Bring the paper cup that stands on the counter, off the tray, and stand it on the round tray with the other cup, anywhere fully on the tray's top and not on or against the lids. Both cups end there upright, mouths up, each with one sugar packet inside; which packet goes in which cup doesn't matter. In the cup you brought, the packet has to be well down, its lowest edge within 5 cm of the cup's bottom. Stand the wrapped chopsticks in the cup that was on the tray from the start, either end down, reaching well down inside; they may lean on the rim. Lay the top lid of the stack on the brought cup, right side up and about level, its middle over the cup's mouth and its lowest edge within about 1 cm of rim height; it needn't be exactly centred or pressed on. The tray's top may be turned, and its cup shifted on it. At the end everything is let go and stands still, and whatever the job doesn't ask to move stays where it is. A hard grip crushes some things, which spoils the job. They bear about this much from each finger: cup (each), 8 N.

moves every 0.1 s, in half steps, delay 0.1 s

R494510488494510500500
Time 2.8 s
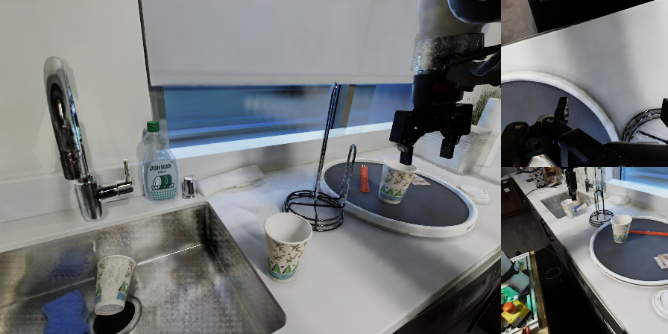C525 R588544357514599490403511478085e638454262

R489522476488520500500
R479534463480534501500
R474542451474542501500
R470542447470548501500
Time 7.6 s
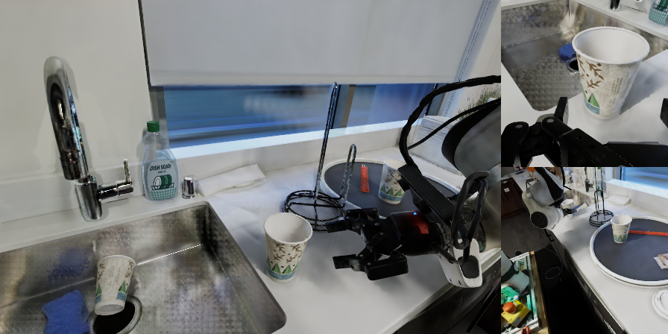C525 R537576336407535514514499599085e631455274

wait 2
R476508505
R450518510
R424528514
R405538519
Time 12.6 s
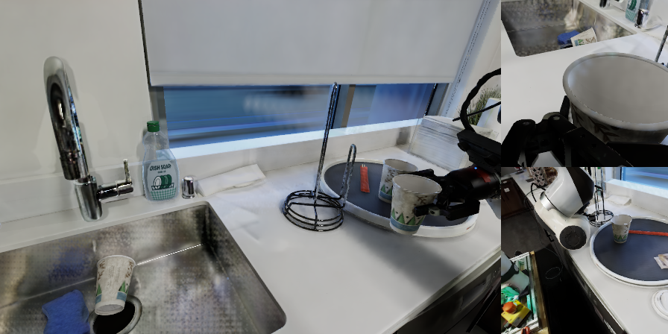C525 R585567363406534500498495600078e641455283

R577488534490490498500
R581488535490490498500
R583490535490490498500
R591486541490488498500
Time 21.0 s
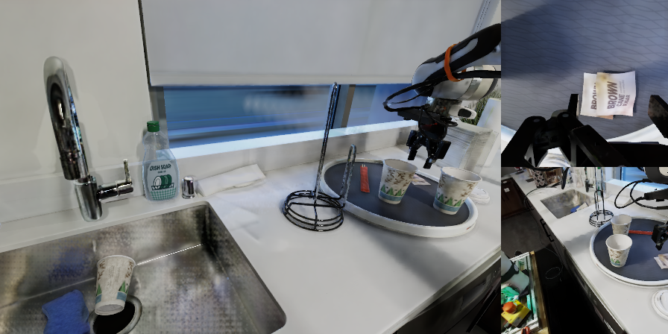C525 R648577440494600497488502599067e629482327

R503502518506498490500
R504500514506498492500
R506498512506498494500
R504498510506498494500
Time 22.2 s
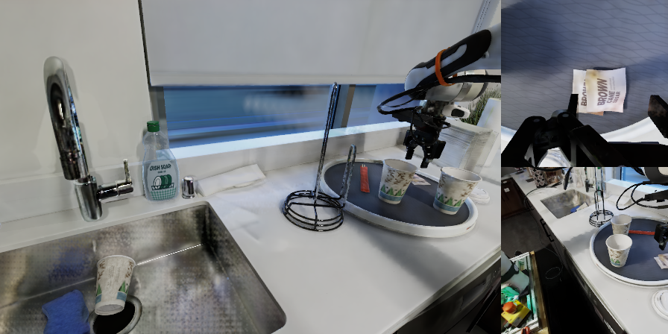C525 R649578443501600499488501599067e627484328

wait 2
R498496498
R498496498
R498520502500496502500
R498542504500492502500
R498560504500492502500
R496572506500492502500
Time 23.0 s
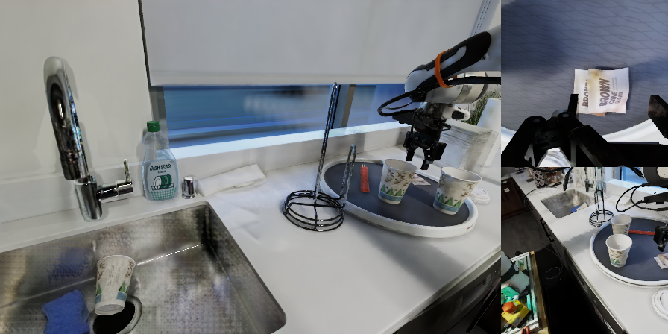C525 R649580442501600499487501599067e627484328

R496568508
R496558510
R496542510
R496528510502498506500
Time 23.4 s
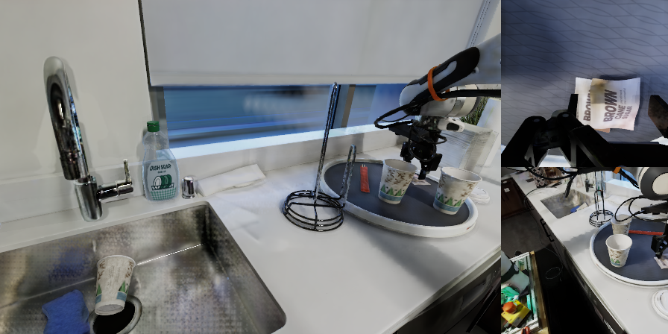C525 R649589442503600499485502599067e626487330

R494520510502498508500
R494518510502500508500
R492518510502500508500
R494518510500500508500
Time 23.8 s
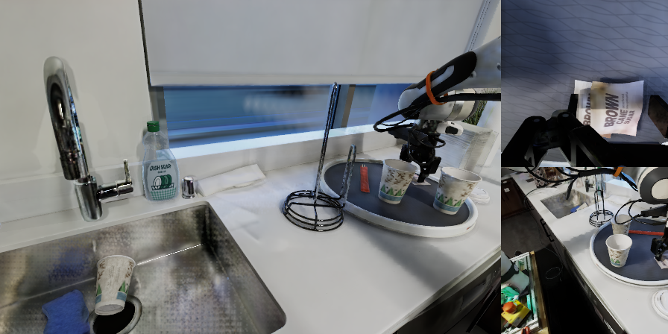C525 R649591442503600499485502599067e625487330

R492520508500498508500
R492518510500498506500
R492516510502498506460
R494516510502500506460
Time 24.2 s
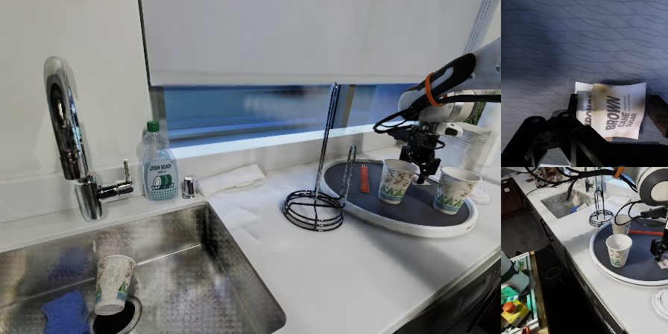C525 R649592442503600499485502599066e626488331

R494516510502500506460
R496522508500500506460
R496526506500500506460
R496526506500500506460
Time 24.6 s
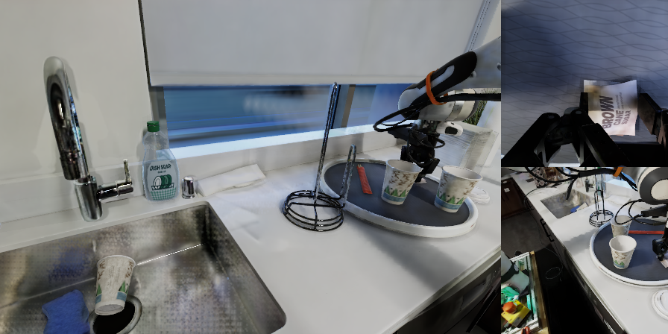C525 R649591442503600500485501599049e626487330

R494492502498498510460
R492460500498498512490
R473432481495494528490
R453406461491492542490
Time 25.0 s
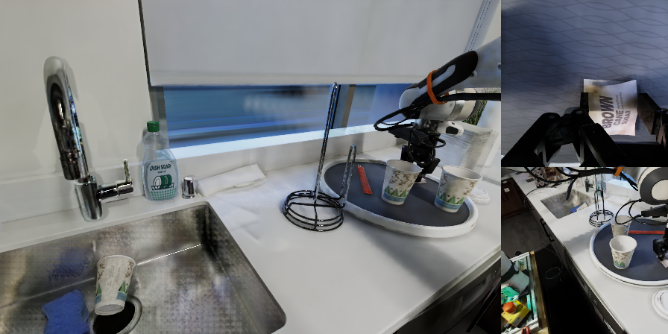C525 R649591443501600500484500599048e627487330

R436392444490488554490
R430388436488488560490
R428396430488488562490
R426406426486486560490
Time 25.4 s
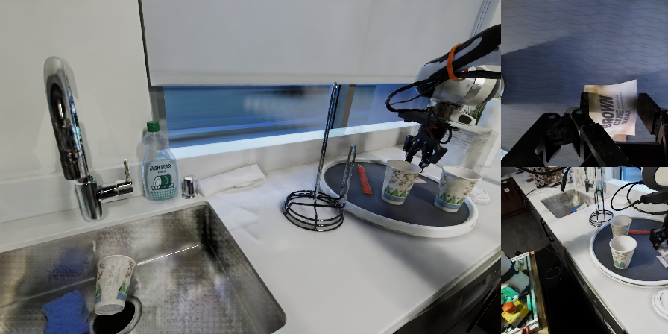C525 R642578437479598496480500598048e632481326

R426414426486486560490
R424418428486486560490
R424418428486486558490
R426418430484486559490
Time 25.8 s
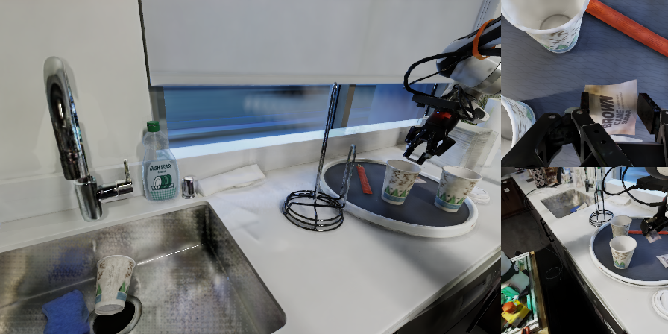C525 R632567428453587488475500597047e637477323

R426416428484488559490
R426414430484488559490
R424412428482488559490
R422412426482488559490
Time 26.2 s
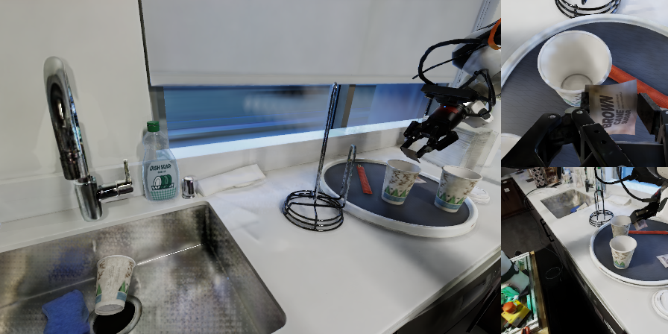C525 R622558419433571478469500595047e641476322

R436428438485490546490
R452446451489492536490
R467458461491494526490
R473464467493496520490
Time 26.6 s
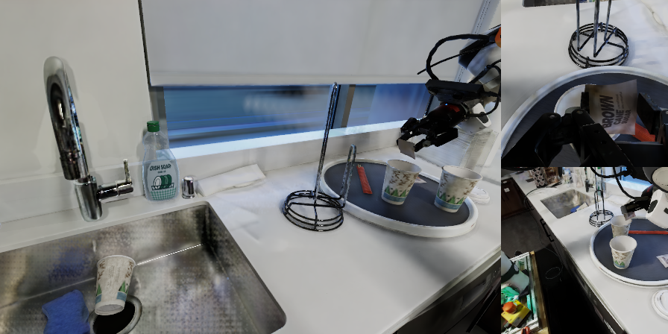C525 R613551412421554471465500594047e643476322

R479468471495496518490
R481468473495496518490
R483466475495496518490
R485466474495496516490
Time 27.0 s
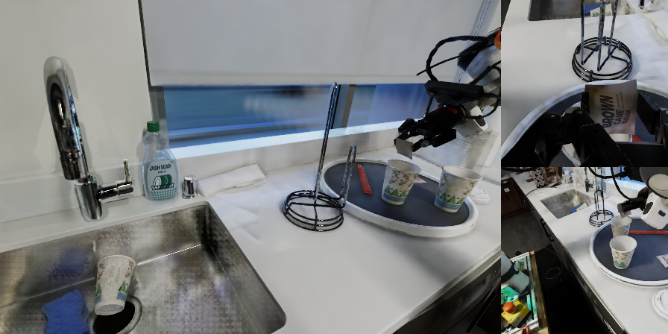C525 R609550409418548468464500593047e643476322

R489470480496498514490
R494472484496498512490
R498472486498498510490
R500472486498498508490
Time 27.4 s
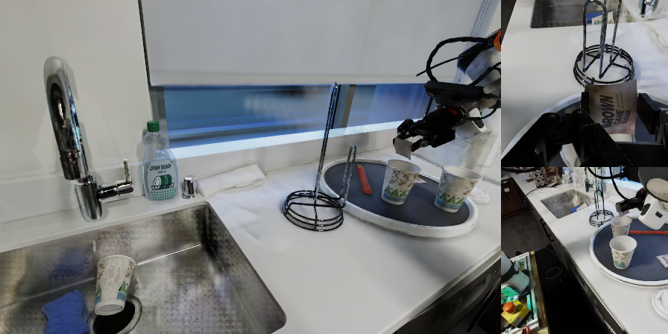C525 R608550408417545467463500593047e643476322

R500472488498498508490
R500472488498498508490
R500476490498500506490
R502484494
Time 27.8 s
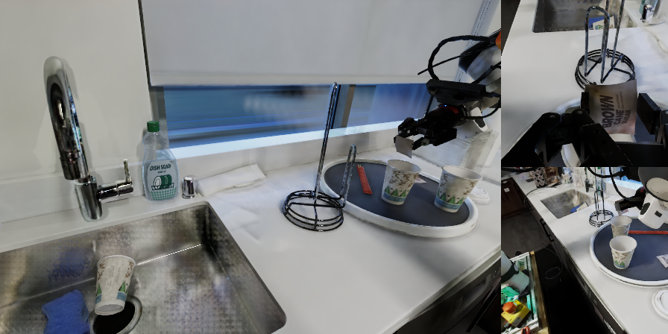C525 R608548407416543466463500593047e644476321

R500492496
hold
hold
R498504500
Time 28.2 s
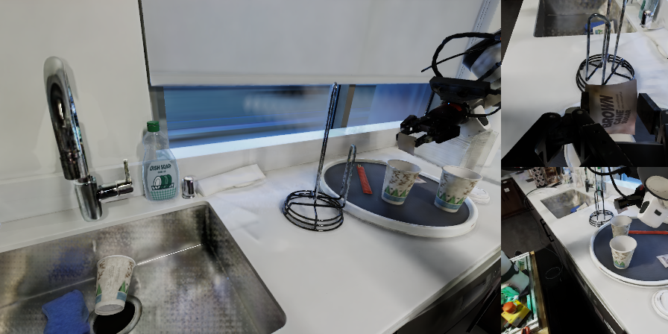C525 R608546406416542467463499593047e644475320

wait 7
R508526502
R514548498
R518570497
R518588499
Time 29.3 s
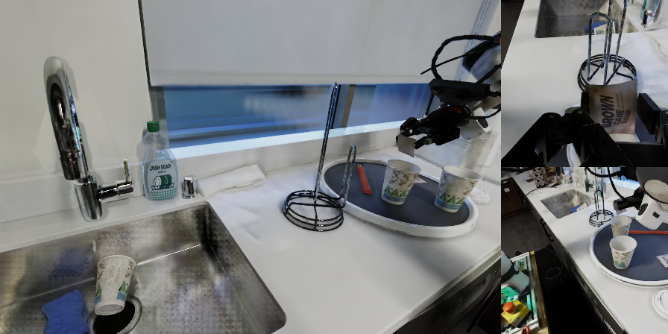C525 R608548405415541466463500593047e644475321

R514586502
R510576504
R508552506
R506532506506498498490
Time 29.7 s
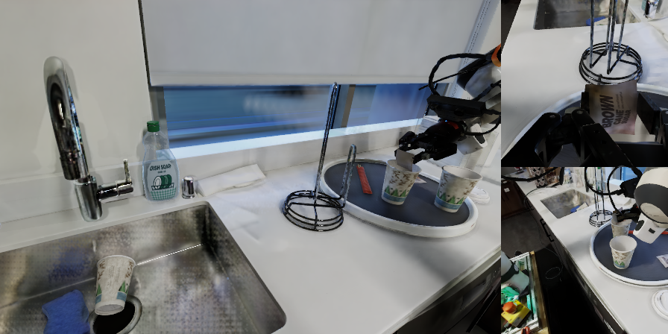C525 R609558405415540466464501593047e645478323

R506518508506498498514
R506512508506498498512
R506512508506498498512
R506512508506498498506
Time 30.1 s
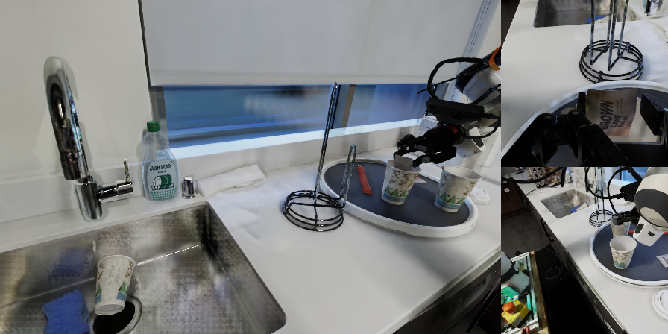C525 R609559405415540466464501593056e645478324

R518486511
R532460515
R551470530505502484508
R563484540509504470508
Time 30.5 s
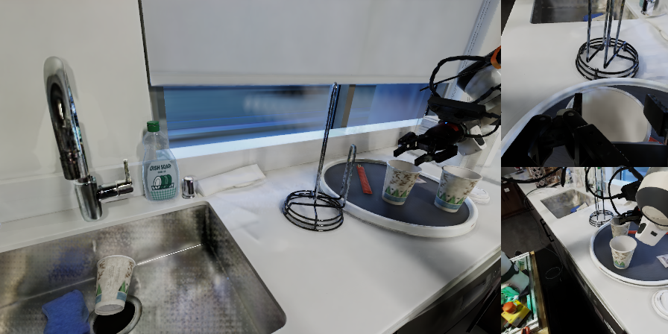C525 R611558407415542468464498593060e645478324

R565506544509508458506
R562520548510510452500
R553528546510512448500
R547532545508512446500
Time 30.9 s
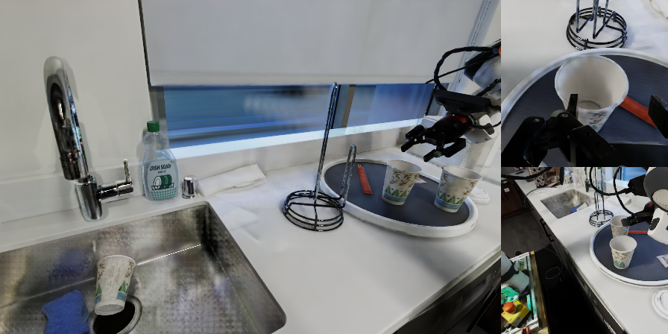C525 R622559414422558476468497595068e646478323

R545532543508512446500
R543530543508514446500
R545528543508514446500
R547528541506514448500
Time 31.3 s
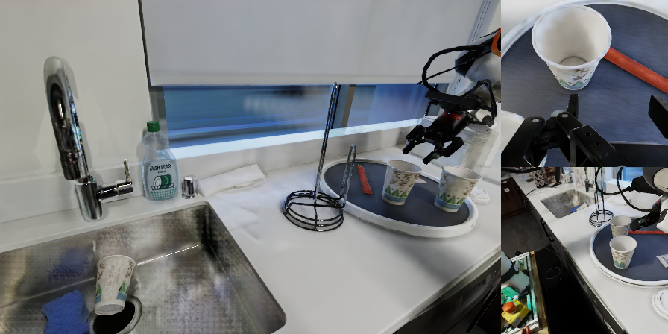C525 R629565422438577485473497596068e642476322

R547528539506514448500
R549528538506516448500
R549530538506516448500
R549534540504516448500
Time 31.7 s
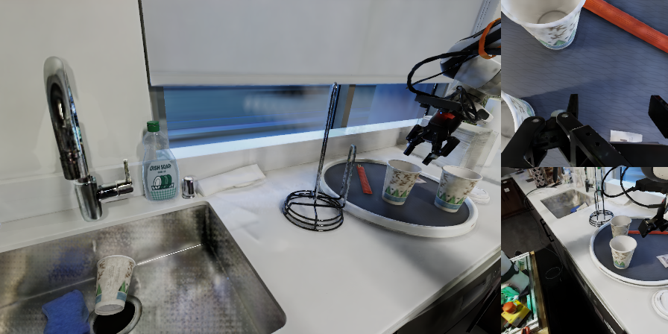C525 R636569430459591492478498598068e638476322

R547536539504516450500
R543536537503514456500
R537532533503512462500
R529522525501510472500
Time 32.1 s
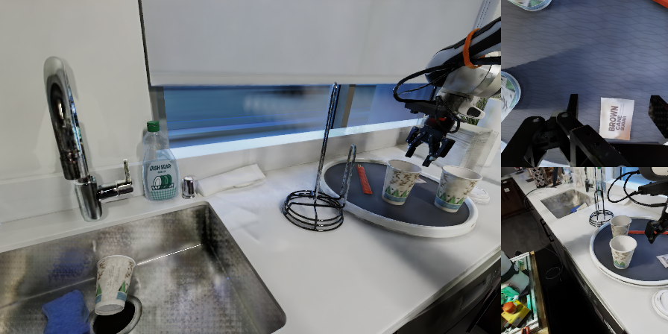C525 R642574435479598498484499599068e634477323

R525518523499508476500
R523514521499508478500
R521512521499506478500
R517512521501506480500
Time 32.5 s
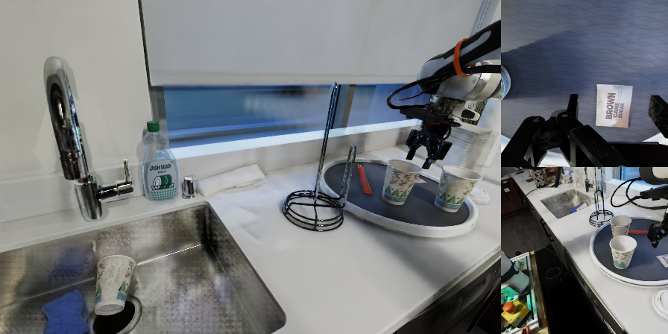C525 R646577438488599499487500599068e632479324

R515512522501506480500
R515512520499506482500
R515512520499506482500
R512508516500506484500
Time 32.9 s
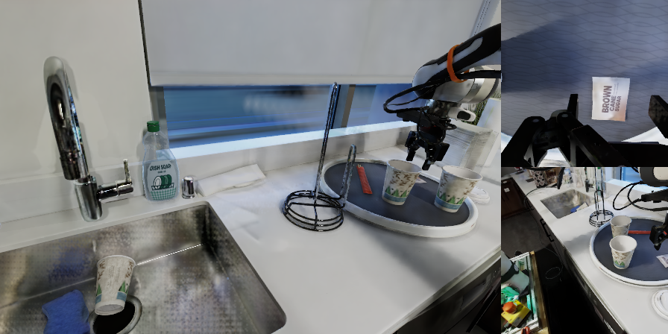C525 R647579439494600499488500599068e631480325

R508504514500504488500
R506502510500504490500
R504498508500502492500
R504498508500502492500
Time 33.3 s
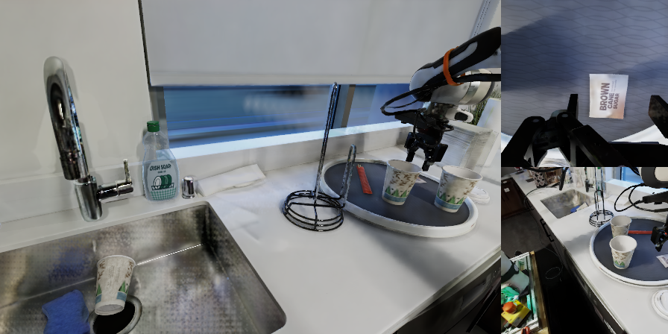C525 R648580440496600499489500599068e630481326

R504498506500502492500
R502500506500502492500
hold
hold
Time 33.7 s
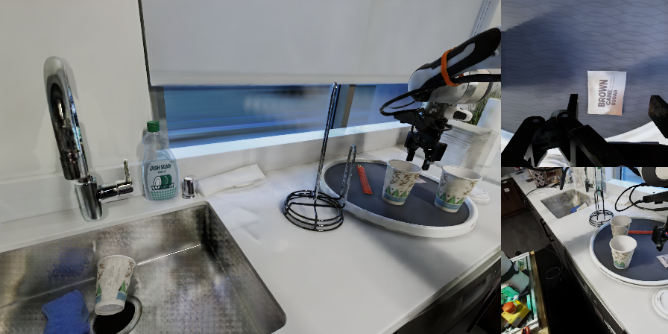C525 R648579441499600500490500599068e629482327

hold
hold
hold
hold
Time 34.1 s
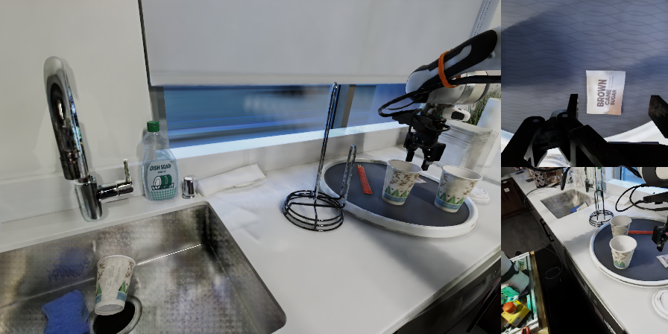C525 R649580441501600500490501600068e629482327

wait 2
R500520502500502502500
R500544506500504502500
R500560506
R500572506
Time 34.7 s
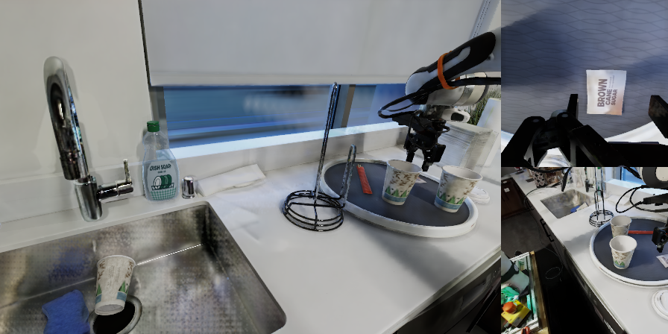C525 R649582442502600499491501600068e628483328

R496566504
R492554502502504506500
R490538502502504508500
R488526500502504510500
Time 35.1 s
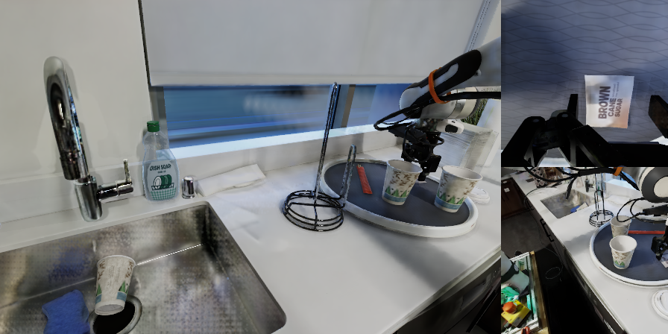C525 R650591442504600499491502600068e627487330

R488518500502502510500
R488516500502502510500
R488514500502502510500
R488516498502502510500
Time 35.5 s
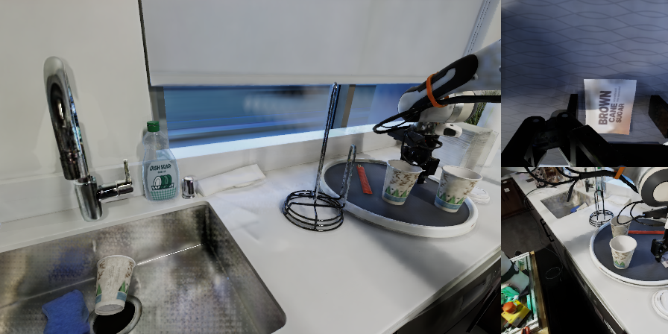C525 R650593442504600498491502600068e627488331

R488516498502502510500
R488518498502502510500
R488518498502502510460
R490518498502502510460
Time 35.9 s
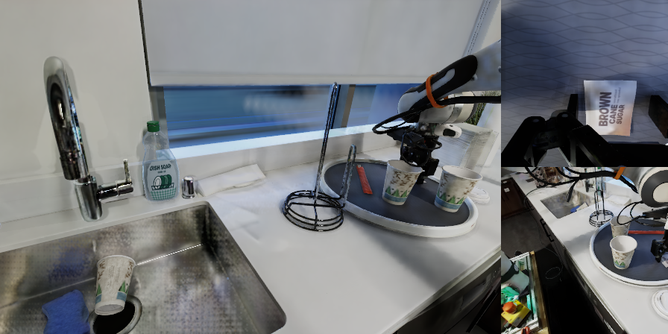C525 R650593443504600499491501600066e627488331

R490520494500502510460
R490526490498502510460
R494530488498502508460
R494530488498502508460
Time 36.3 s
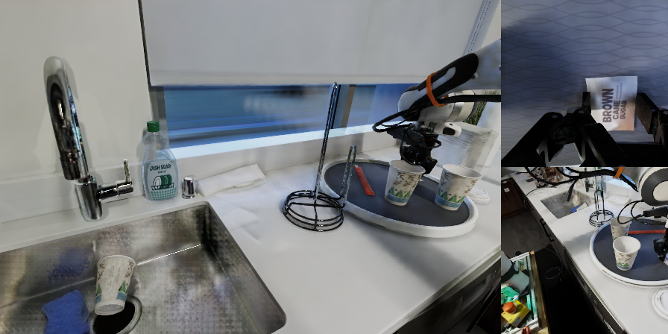C525 R650592444504600500491500600045e627488331

R494500488498504510460
R494472488498506512460
R493442482497516524490
R489414476497524536490
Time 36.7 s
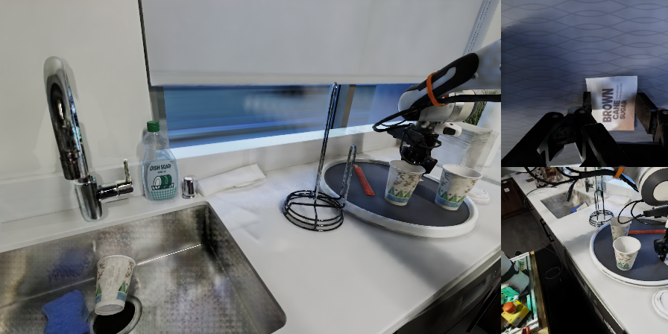C525 R650591444503600501493500600044e628487331

R487398464497532546490
R483394457500534550490
R478402449502534550490
R472410439504534550490
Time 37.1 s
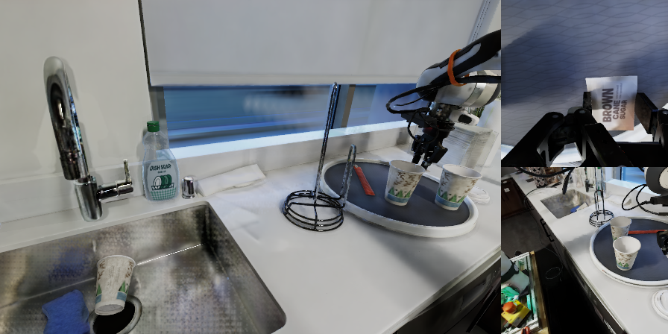C525 R652579442488599502507499600044e633482327

R468420431506534550490
R466424425506534552490
R466426421508534552490
R468426421512534550490
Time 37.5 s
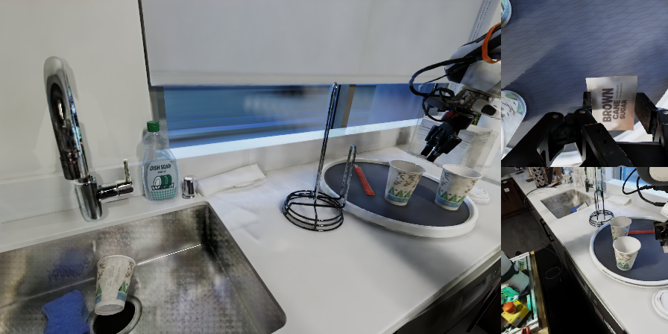C525 R652568437470595509524498597044e637474319

R468426421514534550490
R470426423517536547490
R472428423519536545490
R474430423521536543490
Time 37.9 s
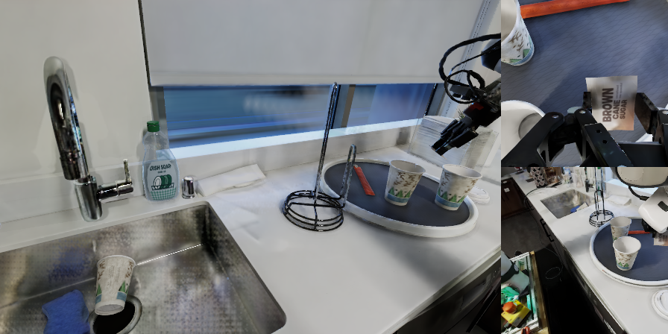C525 R651559429453586521541500591044e641465308

R475432419523536541490
R477432417525536539490
R479434413529534537490
R479436409531534535490
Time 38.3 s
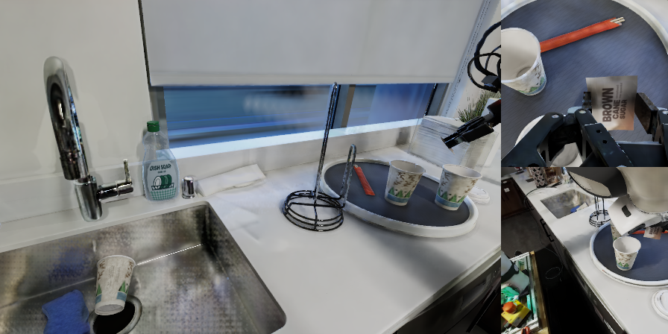C525 R650550421444574538557501582044e645459293

R481444409531532531490
R483454412527526527490
R484462420525522521490
R486470436520516515490
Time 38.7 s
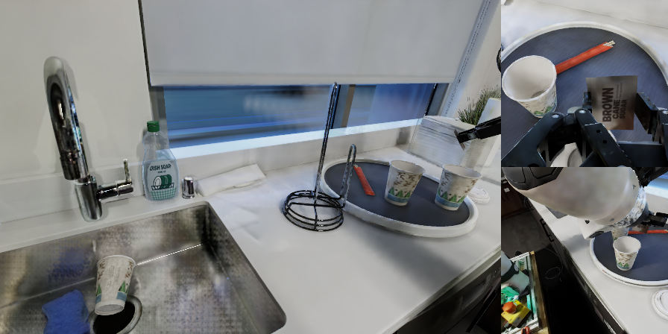C525 R649543412442560555569501572044e647455276

R488484448518514511490
R491496458516512509490
R491504464514512508490
R493508468512510508490
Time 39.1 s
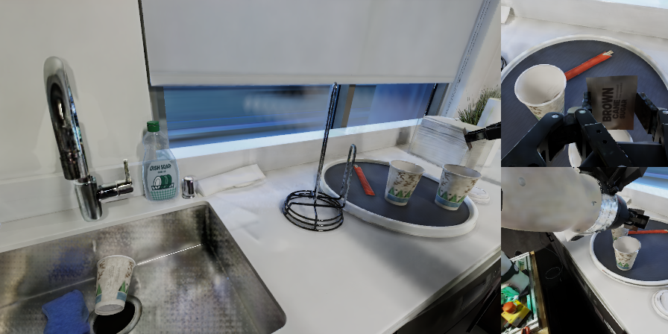C525 R649542406442553562574501567044e649454267

R493506472512510508490
R495504472512510508490
R497502474512510506490
R497500478510508504490
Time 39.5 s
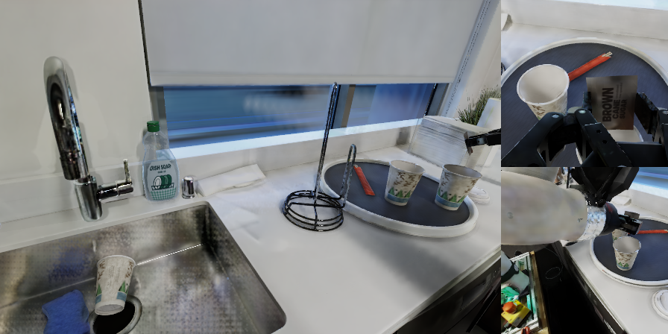C525 R648544403443549566577502564043e649454264

R497496482510504502490
R500492486508504502490
R500492490508502500490
R500492490506502500490
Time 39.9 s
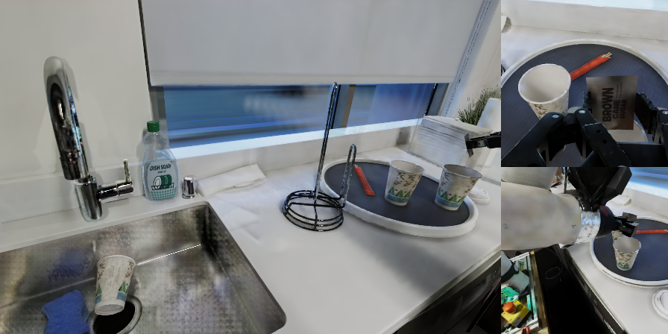C525 R648544402444548568577501563043e650454263

R500492490506502500490
R500494490506502502490
R500494492
R500498494
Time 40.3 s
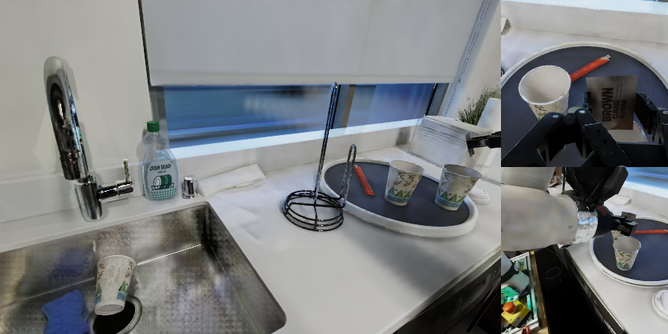C525 R648544401444546569578500563043e650454261

hold
hold
hold
hold
